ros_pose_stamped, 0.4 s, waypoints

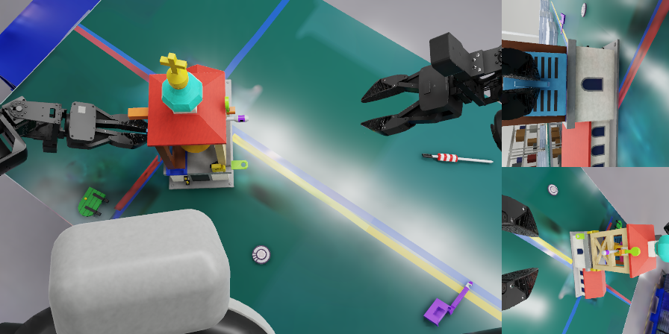R 445 -300 292, 1 71 -70, 100 -2 0, 42. L 430 125 148, 9 -90 -42, 99 10 0, 8. Camera 78 -111 1114, 29 2 -96, 6 -100 0
right_pose: {position: {x: 0.4453, y: -0.2998, z: 0.2921}, orientation: {x: -0.658, y: -0.646, z: -0.274, w: 0.272}}
right_gripper: {position: 0.0424}
left_pose: {position: {x: 0.4304, y: 0.1255, z: 0.1483}, orientation: {x: 0.566, y: 0.626, z: -0.360, w: 0.398}}
left_gripper: {position: 0.0080}

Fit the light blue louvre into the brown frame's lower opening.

right_pose: {position: {x: 0.4459, y: -0.2991, z: 0.2926}, orientation: {x: -0.658, y: -0.645, z: -0.278, w: 0.272}}
right_gripper: {position: 0.0422}
left_pose: {position: {x: 0.4300, y: 0.1209, z: 0.1484}, orientation: {x: 0.566, y: 0.625, z: -0.360, w: 0.398}}
left_gripper: {position: 0.0000}
